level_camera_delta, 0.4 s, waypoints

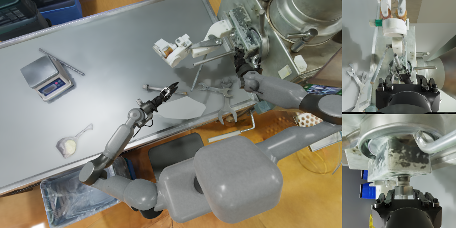R 396 941 645, -2 44 90, 16 89 -44, 46. L 34 910 404, 75 -1 66, -1 -100 0, 62. Camera 1212, 0 97 25, 100 0 0

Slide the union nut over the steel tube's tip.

R518499506513502503481 L500500500500500500501
